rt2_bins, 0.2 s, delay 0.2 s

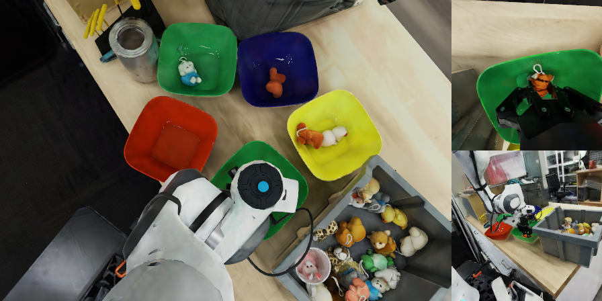R 463 -50 27, 0 0 -100, 33 94 0, 40. Camera 394 -31 863, 15 11 -98, 58 -82 0

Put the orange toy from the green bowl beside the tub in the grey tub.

0 128 128 162 128 128 128 254
